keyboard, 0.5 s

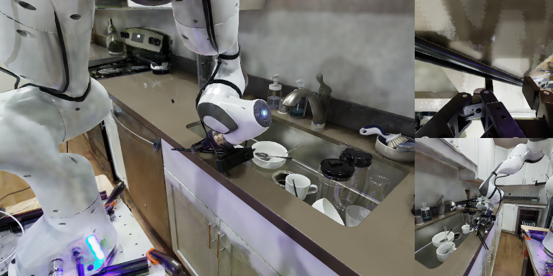R -35 453 759, -49 64 60, -78 -2 -62, 41. Camera 467, -1 48 88, 100 1 0

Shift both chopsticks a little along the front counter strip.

> d3 r31 k3 q4 l5 x1
